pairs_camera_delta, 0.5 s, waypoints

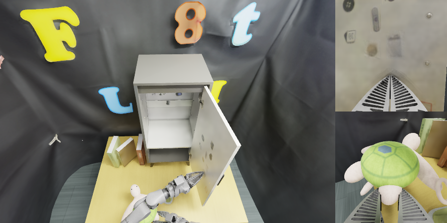R -79 702 1047, -78 17 61, 37 -66 66, 42. L 213 386 980, 89 -32 33, 46 64 -62, 0. Camera 1400, 1 -70 -71

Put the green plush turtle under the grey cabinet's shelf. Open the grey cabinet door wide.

R: position x=+26 y=-30 z=+22 rotation rx=+0.1 ry=+7.5 rz=+9.7 grip=-42 | L: position x=-54 y=-5 z=+7 rotation rx=+0.4 ry=-0.8 rz=-1.8
